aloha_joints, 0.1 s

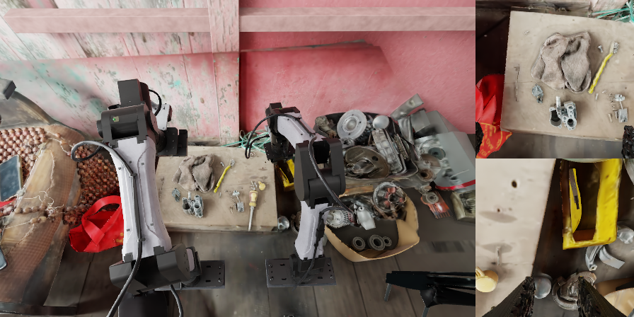R joints 8 115 88 -63 8 -2, 374 -140 89, 1 -13 -99, 17 -98 13, 32. L joints 12 78 98 -84 6 10, 277 214 328, 44 -1 -90, 0 -100 1, 93. Camera -103 36 872, 53 -2 -85, -3 -100 1
[0.212, 1.362, 1.709, -1.471, 0.110, 0.183, 0.99, 0.138, 2.008, 1.531, -1.095, 0.135, -0.038, 0.34]

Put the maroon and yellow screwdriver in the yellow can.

[0.212, 1.362, 1.709, -1.471, 0.110, 0.183, 1.00, 0.188, 1.872, 1.422, -1.114, 0.065, 0.117, 0.39]
